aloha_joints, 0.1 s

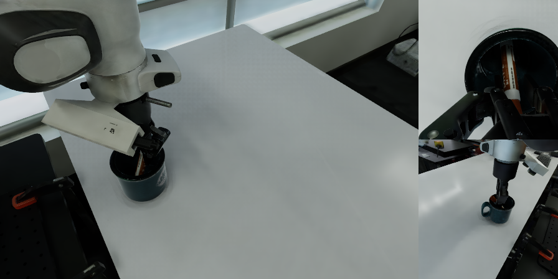R joints 5 3 -1 -162 0 166 -30, 363 31 83, 1 0 -100, -56 83 0, 30. Camera 284 -313 506, 38 54 -75, 83 -56 2
[0.090, 0.048, -0.014, -2.836, 0.001, 2.889, -0.521, 0.34]

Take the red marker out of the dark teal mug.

[0.085, 0.111, -0.012, -2.829, 0.011, 2.942, -0.530, 0.34]
